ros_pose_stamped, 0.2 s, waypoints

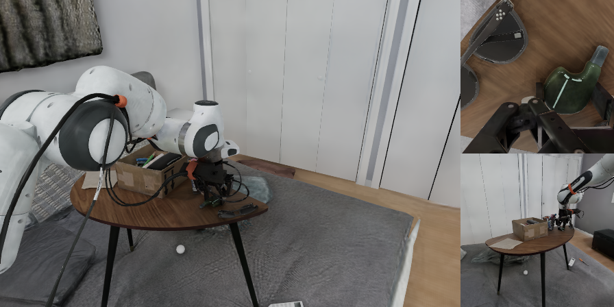R 710 -39 13, 10 0 -99, -4 100 0, 55. Camera -92 -462 584, 83 38 -40, 41 -91 -1
pose: {position: {x: 0.7100, y: -0.0387, z: 0.0132}, orientation: {x: -0.021, y: 0.999, z: -0.001, w: 0.050}}
gripper: {position: 0.0545}

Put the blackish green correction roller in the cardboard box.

pose: {position: {x: 0.7071, y: -0.0395, z: 0.0139}, orientation: {x: -0.020, y: 0.999, z: 0.000, w: 0.050}}
gripper: {position: 0.0146}
